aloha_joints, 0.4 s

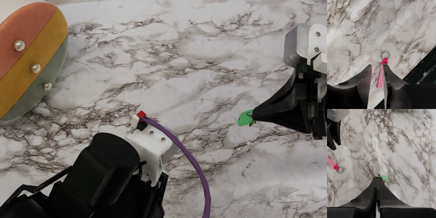R joints 5 85 79 -44 -59 -45, 329 -146 260, 25 89 -39, 96 -28 -1, 2. L joints -45 85 66 -32 13 -14, 231 17 149, 28 -58 -77, -63 -71 31, 20. Camera 142 0 754, 38 -2 -92, -10 -99 -2
[-0.793, 1.490, 1.146, -0.564, 0.227, -0.236, 0.23, 0.087, 1.475, 1.371, -0.772, -1.037, -0.794, 0.02]

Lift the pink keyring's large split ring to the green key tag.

[-0.916, 1.727, 1.365, -0.838, 0.036, -0.558, 0.22, 0.083, 1.471, 1.373, -0.783, -1.046, -0.798, 0.00]
